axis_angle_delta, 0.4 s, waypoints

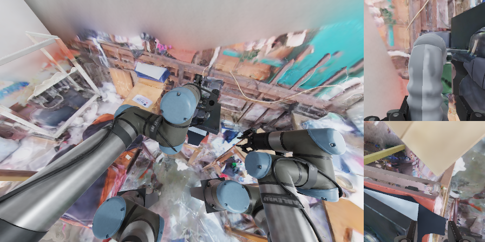R 230 -376 229, 36 18 -91, -89 35 -28, 40. L 438 -138 425, 75 -42 -51, -44 25 -86, 58. Camera 53 5 747, 55 -12 -83, -12 -99 7

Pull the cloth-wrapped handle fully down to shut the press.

right position: 0.0 0.3 -0.7; rotation: -0.69 0.38 -0.62 0.1; gripper: 4.0
left position: -1.0 0.7 -2.5; rotation: -0.44 -0.90 0.01 3.5; gripper: 5.8
